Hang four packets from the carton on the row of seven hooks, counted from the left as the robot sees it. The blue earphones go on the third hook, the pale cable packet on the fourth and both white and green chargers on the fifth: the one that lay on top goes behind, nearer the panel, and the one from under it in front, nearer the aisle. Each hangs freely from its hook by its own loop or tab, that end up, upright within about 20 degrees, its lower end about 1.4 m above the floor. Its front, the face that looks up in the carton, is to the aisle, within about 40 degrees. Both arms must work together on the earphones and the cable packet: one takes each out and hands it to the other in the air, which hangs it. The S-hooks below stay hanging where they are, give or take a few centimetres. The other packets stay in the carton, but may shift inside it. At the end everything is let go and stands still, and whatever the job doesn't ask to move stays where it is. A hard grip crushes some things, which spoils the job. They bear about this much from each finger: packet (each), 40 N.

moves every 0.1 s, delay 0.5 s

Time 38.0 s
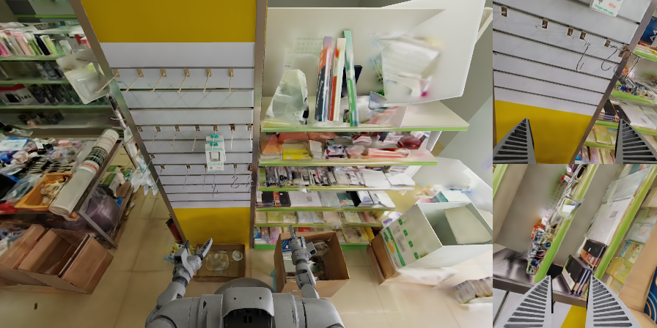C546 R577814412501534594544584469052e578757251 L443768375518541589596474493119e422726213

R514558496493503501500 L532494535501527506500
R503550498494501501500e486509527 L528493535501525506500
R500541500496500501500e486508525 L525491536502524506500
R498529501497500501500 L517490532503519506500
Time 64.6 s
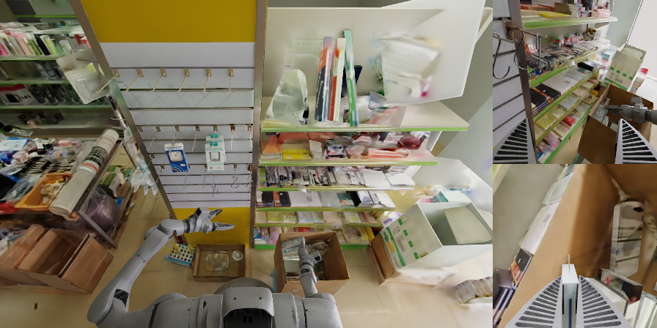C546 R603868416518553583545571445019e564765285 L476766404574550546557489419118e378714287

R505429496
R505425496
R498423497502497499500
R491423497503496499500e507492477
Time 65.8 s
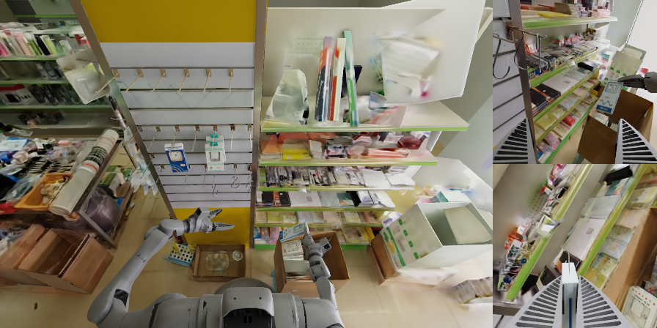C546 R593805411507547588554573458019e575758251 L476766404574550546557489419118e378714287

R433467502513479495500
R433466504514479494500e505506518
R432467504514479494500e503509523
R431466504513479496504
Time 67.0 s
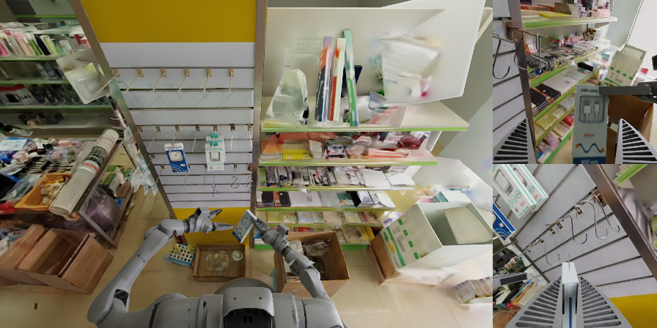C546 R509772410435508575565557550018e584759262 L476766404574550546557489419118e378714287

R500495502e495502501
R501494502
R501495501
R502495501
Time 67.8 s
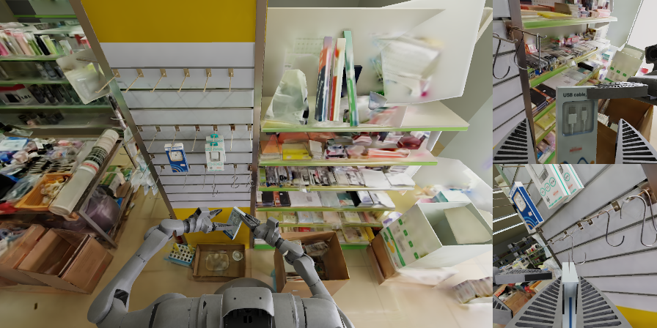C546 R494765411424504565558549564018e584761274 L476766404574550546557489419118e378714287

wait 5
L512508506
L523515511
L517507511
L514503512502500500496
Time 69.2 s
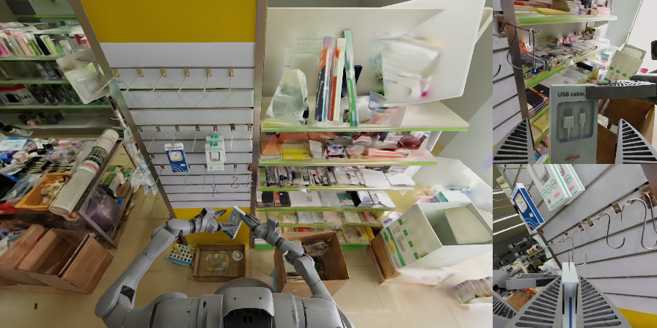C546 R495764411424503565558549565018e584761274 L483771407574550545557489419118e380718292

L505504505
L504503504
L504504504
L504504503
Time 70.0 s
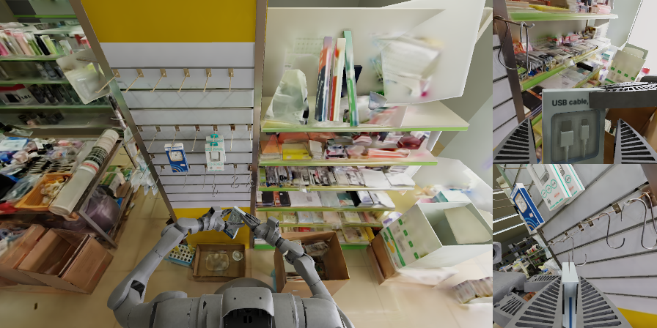C546 R495764411424503565558549565018e584761274 L491775412574549545557490418114e384725299

L501502502
L499502500
L499502500500500501493
L500502500500500501493
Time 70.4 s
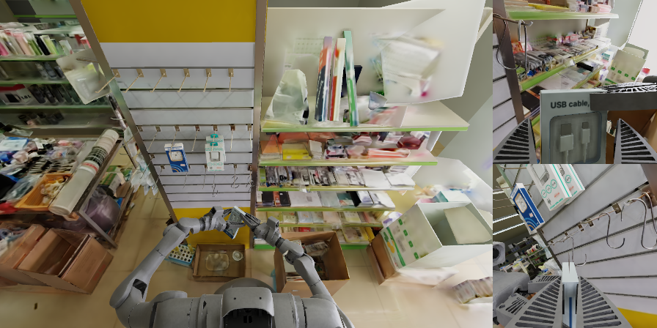C546 R495764411424503565558549565018e584761274 L493776412574549545557490418114e385726300

L500502500500500500486
L500501500500500500486
L500500500500500500490
hold
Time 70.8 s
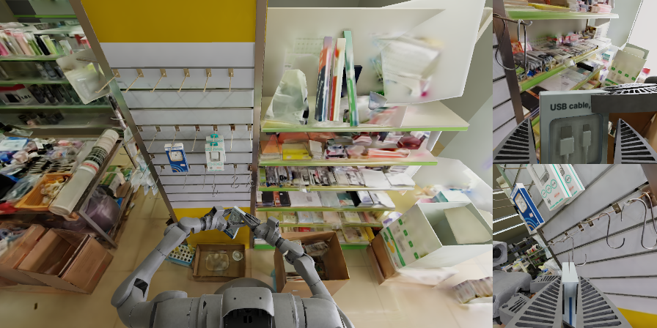C546 R495764411424503565558549565018e584761274 L493777413574549546557490418113e385726301

hold
hold
hold
L500500500500500500493
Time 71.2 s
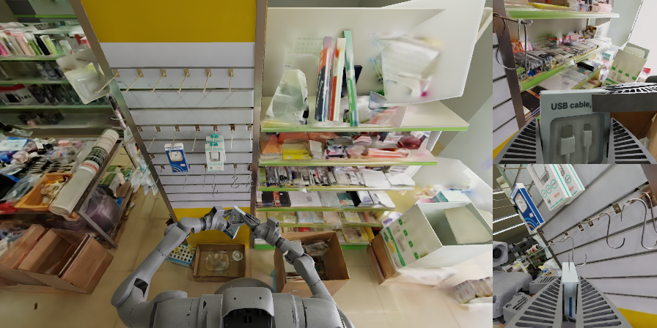C546 R495764411424503565558549565018e584761274 L493777413574549546557490418094e385726301

L500500500500500500493
L500500500500500500495
hold
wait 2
L500500500500500500506
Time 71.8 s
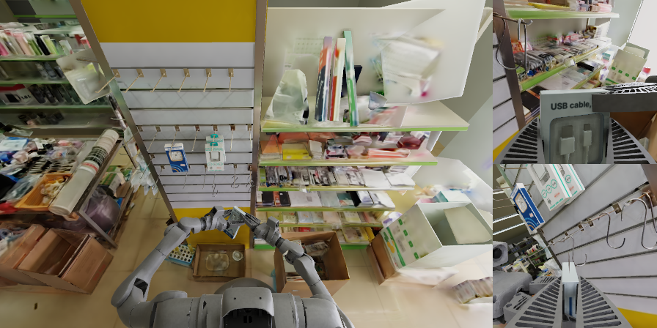C546 R495764411424503565558549565018e584761274 L493777413574549546557490418090e385726301

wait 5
R501500500500500500536 L500500500500500500504
R501500500500500500536
R500500500500500500522
hold
hold
hold
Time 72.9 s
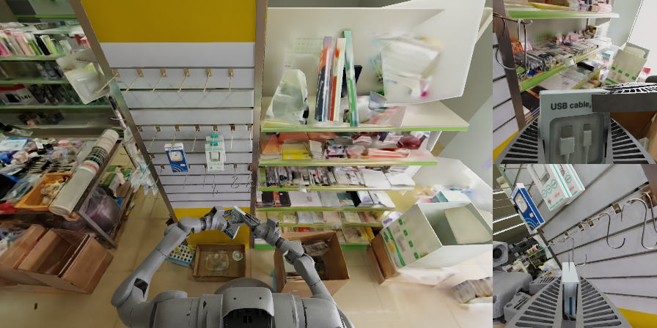C546 R495764411424503565558549565025e584761274 L493777413574549546557490418089e385726301

hold
R509499493
R517499486
R523500478500500500506
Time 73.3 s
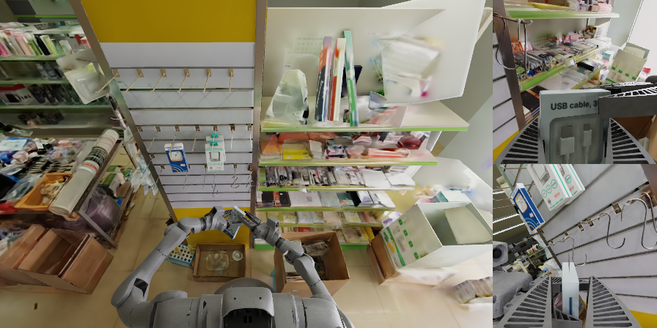C546 R495764411424503565558549565052e585760273 L493777413574549546557490418089e385726301

R526502475499499500506
R532504477499499500517 L495493500502498499500
R536505479499499500515 L490486500503497498500
R539505481499500500525 L484476499504495497500
R540506482499500500519 L480470499505493496500
R538507484498499500525 L474462497506491495500
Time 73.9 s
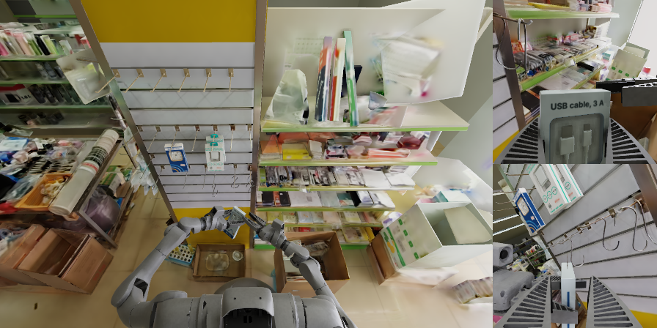C546 R503763407425503566559548565055e588758268 L493777413574549546557490418089e385726301

R536507485498499500517 L470458495506489493500
R528506488499500500516e504494489 L467455494507488493500e498503453
R520505490499500500509e500497491 L466455493507488492500
R509505494499500500505 L466453495507488492500
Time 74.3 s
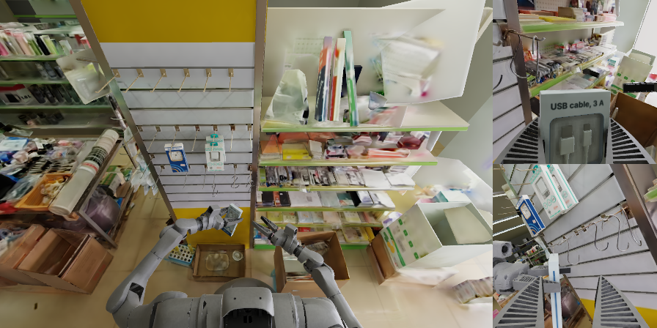C546 R520762400425502566559548565086e596753260 L486766415572543554563493422089e383724293

R502505496 L465451497507488492500
R499504497 L465448501506487493500
R499503498 L465448504505487494500
R499503498 L466446509503487496500
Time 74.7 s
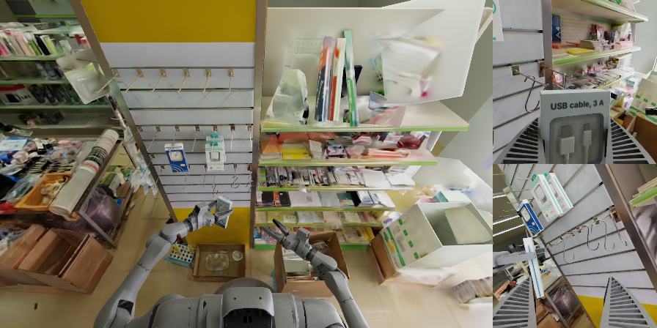C546 R531763396425503566559548565106e599749256 L473748415566531569573496432089e381723279

R499503498 L466444514502486497500e501506515
R499502498 L469442521499486500500e493494537
R499502498 L471440526496487501500
L472442529496488503500
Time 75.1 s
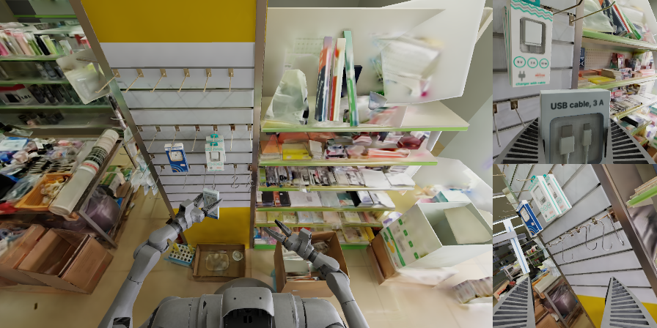C546 R533763395425503566559548565108e599749255 L458726416554518582584494446089e382726267

L474447530497489504500
L482465531499493503500
L487477532501495502500
L493490526
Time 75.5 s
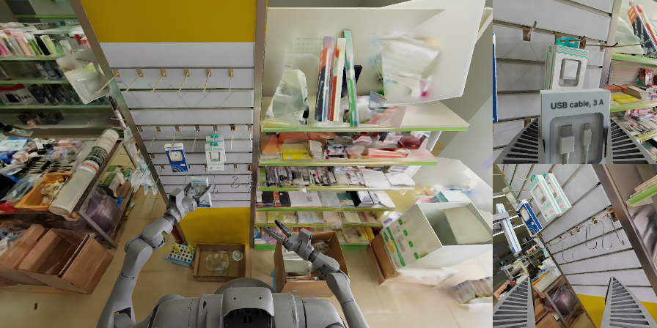C546 R533764395425503566559548565108e598749254 L444704423536520591593489465089e381722276

L494490521
L497493511
L498493504
L499495501
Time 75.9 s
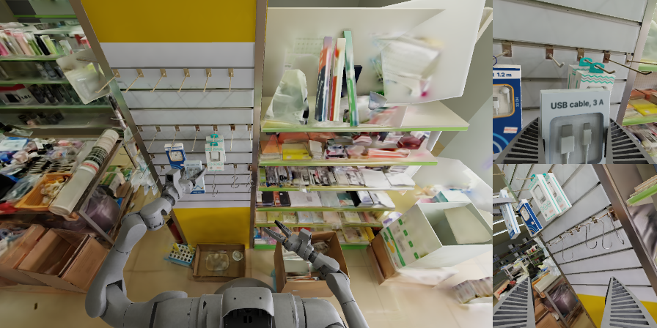C546 R533764395425503566559548565108e598749254 L439694434527525593596490475088e376707289

L499496501
L499497500
L500497500
L500498500
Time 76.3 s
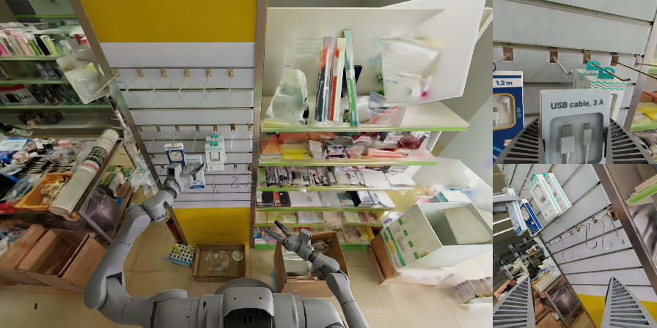C546 R533764395425503566559549565108e598749254 L437693440525525594597491476088e375702294

hold
hold
hold
L500501504
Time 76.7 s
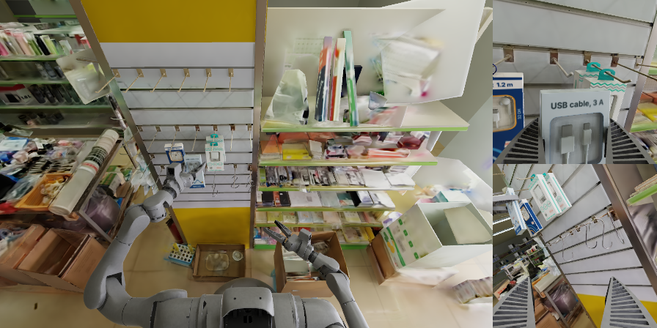C546 R533764395425503566559549565108e598749254 L437692440525524594597491477088e375702294

L500502508
L500502509
L499500508
L499500507
L499500507
L499501507e502505509
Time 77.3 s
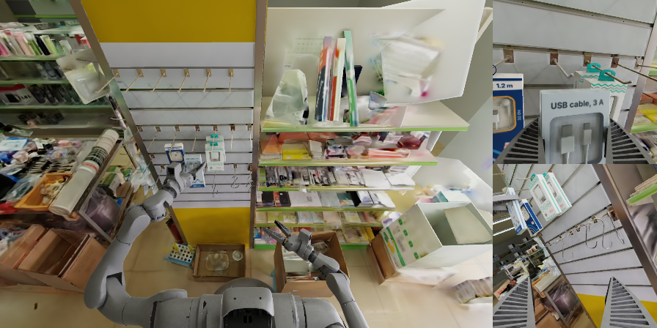C546 R533764395425503566559549565108e598749254 L437693441525524594597491476088e376702294

L498501507e502506509
L500504507
L499504507
L499503508501500501500
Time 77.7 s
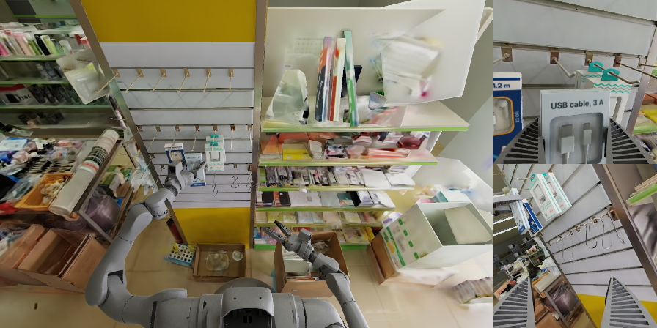C546 R533764395425503566559549565108e598749254 L437694445525524594597491476088e376702297

L499502508503500501500
L500501508506499500500
L500503508507498500500
L503503504504499500500
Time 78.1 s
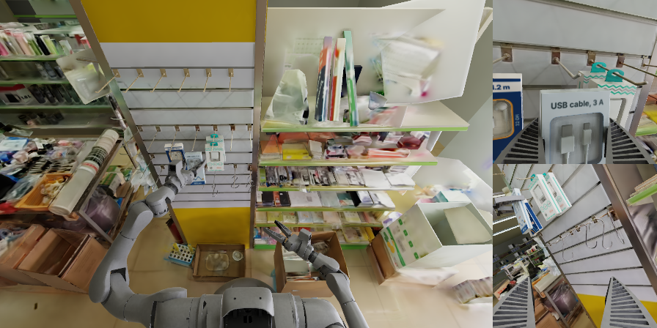C546 R533764395425503566559549565108e598749254 L436694447525524594597491477088e377704298

L503504504504500500500
L501502505505499501500
L502505505504499500500
L502504504504500500500
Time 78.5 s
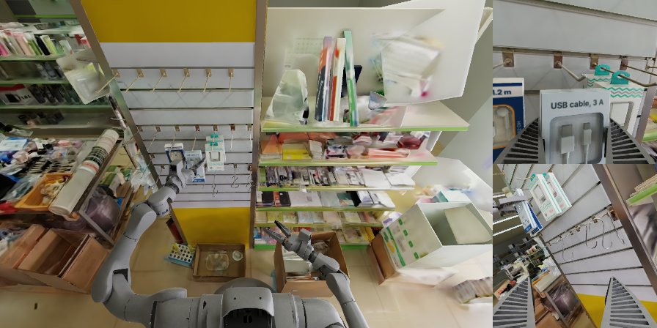C546 R533764395425503566559549565108e598749254 L435694451522517596597495478088e377707299

L502503505505500500500
L501504505505499500500
L501504503503499500500
L501503501
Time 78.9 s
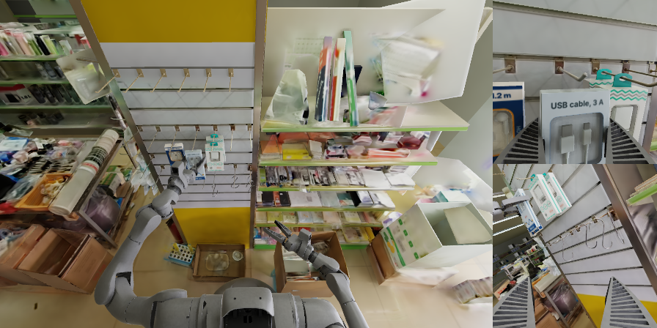C546 R533764395425503566559549565108e598749254 L435694453521511597598497479088e378710298

L502503500
L502502500
L501502500
hold
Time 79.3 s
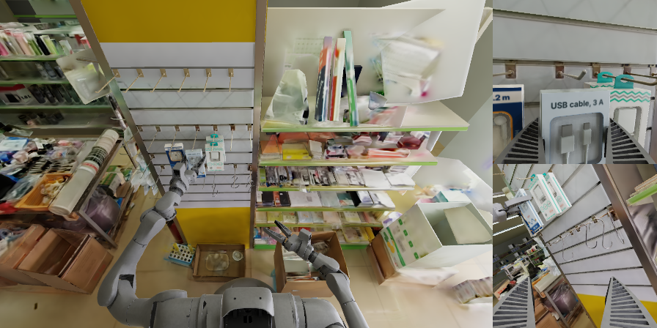C546 R533764395425503566559549565108e598749254 L435694455520504598598499480088e379713298

hold
L501501500500500500519
L501501500500500500519
L500500500500500500513
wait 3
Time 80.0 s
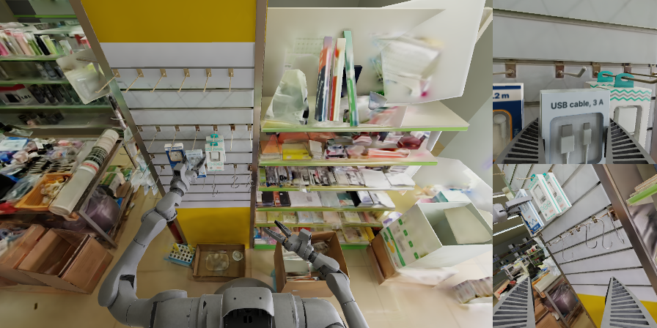C546 R533764395425503566559549565108e598749254 L435694455520504598598499480091e379714298

hold
L498500491
L496500481
L496503472
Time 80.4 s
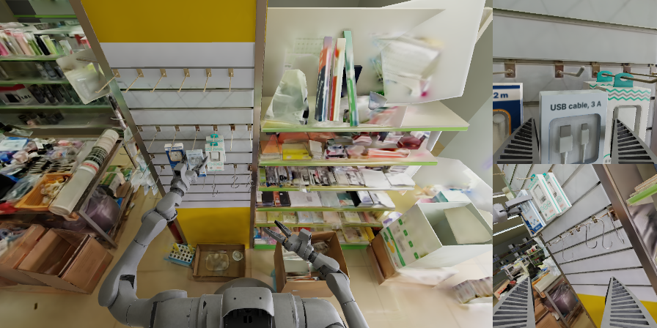C546 R533764395425503566559549565108e598749254 L436694455520504598598499480105e379714297

L496507469
L497511461
L498515455
L501519457497501500500
L502519461497501499500
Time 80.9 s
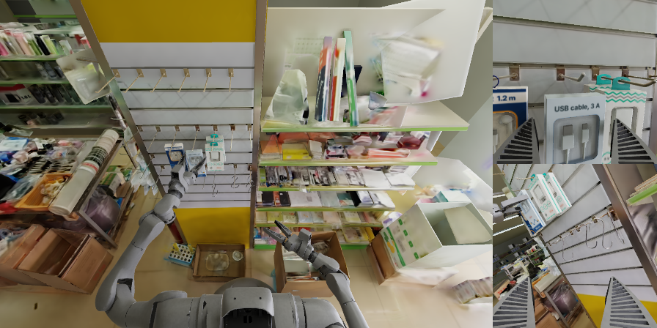C546 R533764395425503566559549565108e598749254 L434692450520503598598499480105e378714293

L502514471
L501511479
L501507489
L501505496
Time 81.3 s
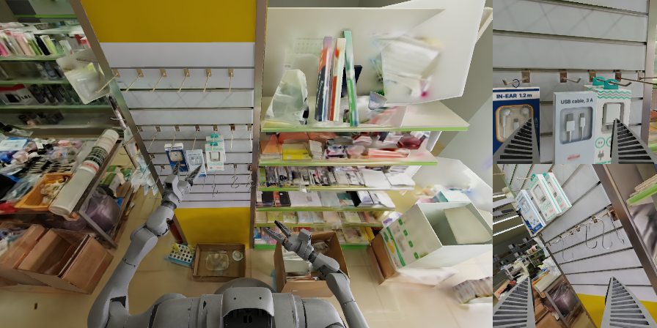C546 R533764395425503566559549565108e598749254 L431691435519502598598500481105e378717279

L501502499
hold
hold
hold
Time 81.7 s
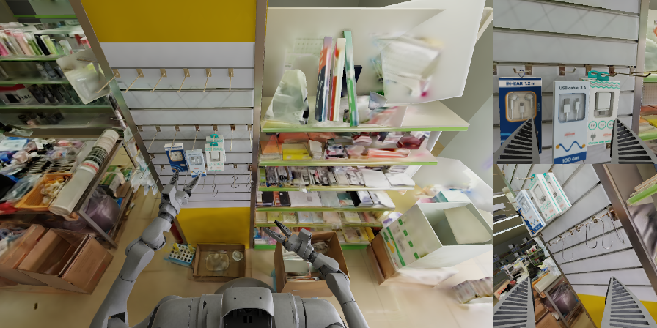C546 R533764395425503566559549565108e598749254 L431695424519503598598499481105e380722268

hold
hold
hold
hold
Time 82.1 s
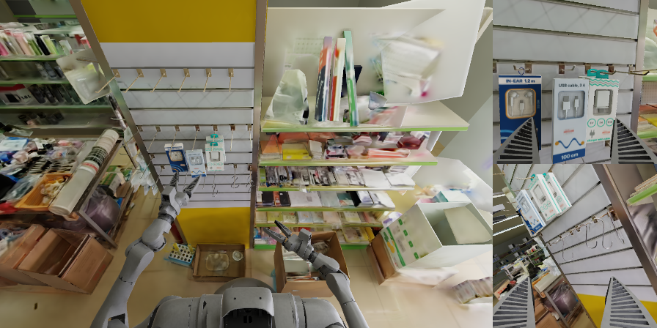C546 R533764395425503566559549565108e598749254 L431695424520504598598499480105e380722267

hold
hold
hold
hold
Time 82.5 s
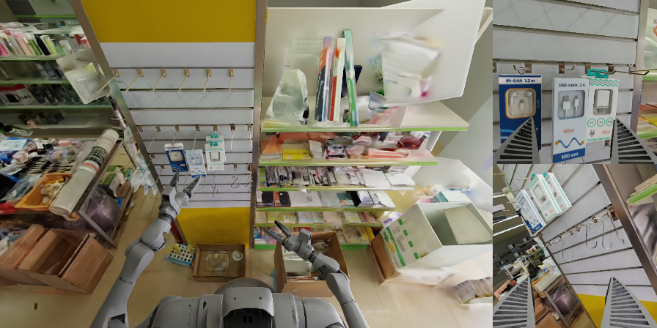C546 R533764395425503566559549565108e598749254 L431696424520504598598499480105e380722267

hold
hold
hold
hold
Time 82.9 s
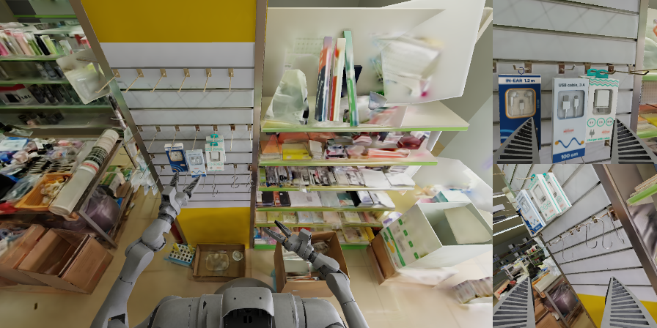C546 R533764395425503566559549565108e598749254 L431696424520504598598499480105e380722267

done
